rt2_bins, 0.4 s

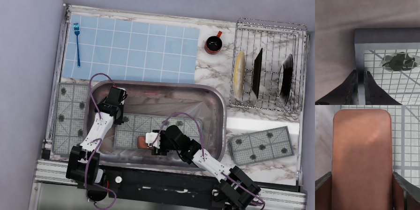R 180 87 55, -6 84 -53, 100 7 0, 52. L 260 257 27, 11 -1 -99, 4 -100 1, 7. Camera 148 55 1505, 14 2 -99, 13 -99 0

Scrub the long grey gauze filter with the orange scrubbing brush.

0 130 90 127 129 128 128 225 128 127 128 128 127 126 255
